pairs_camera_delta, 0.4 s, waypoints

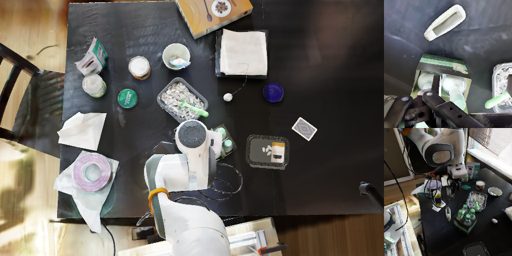R -2 66 1128, -1 15 99, -66 -75 11, 77. Camera 1352, 0 -18 -98

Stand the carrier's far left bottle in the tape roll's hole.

position x=+30 y=-20 z=+17 rotation rx=-2.5 ry=+1.6 rz=+7.3 grip=+1
